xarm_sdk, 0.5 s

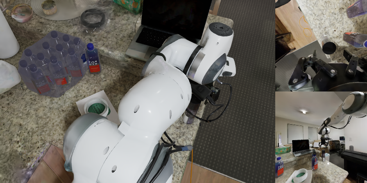R 587 -193 196, 0 0 -100, 54 84 0, 87. Camera -10 -130 1034, 54 16 -83, 29 -96 0
arm.set_servo_cartesian([586.6, -193.4, 196.4, 179.7, 0.1, 147.1])
arm.set_gripper_position(843)

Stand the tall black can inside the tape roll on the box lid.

arm.set_servo_cartesian([584.8, -191.9, 141.0, 179.8, -0.1, 147.1])
arm.set_gripper_position(846)
